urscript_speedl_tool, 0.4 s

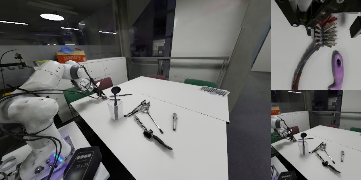R -460 543 1058, 66 74 13, -17 -2 98, 68. Camera 586, -3 41 91, 100 6 0

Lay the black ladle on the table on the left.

speedl(in_tool([-0.166, -0.100, -0.117, 0.23, 0.35, 0.31]), a=5)
rq_move(125)
